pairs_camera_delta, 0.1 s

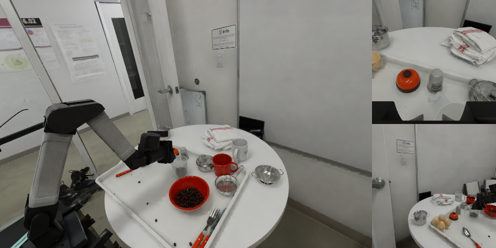R -71 166 784, 43 -5 90, 90 -2 -43, 29. Camera 575, -15 -89 -44

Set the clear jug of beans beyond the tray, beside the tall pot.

position x=+3 y=+9 z=+4 rotation rx=-0.4 ry=-1.0 rz=-0.3 grip=-1
